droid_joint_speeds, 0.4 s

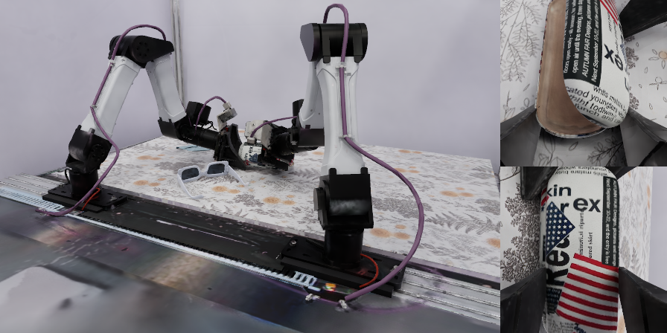R joints 30 114 47 41 -36 -77, 383 1 54, 33 87 -36, 56 12 82, 61. L joints -12 124 48 49 61 23, 387 82 17, 25 -94 -21, -97 -26 0, 64. Camera -578 -427 383, 84 43 -33, 46 -89 0

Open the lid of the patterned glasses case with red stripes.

[0.00, 0.01, -0.01, 0.03, 0.00, 0.00, 0.76, 0.01, 0.01, 0.00, 0.01, 0.00, 0.00, 0.31]
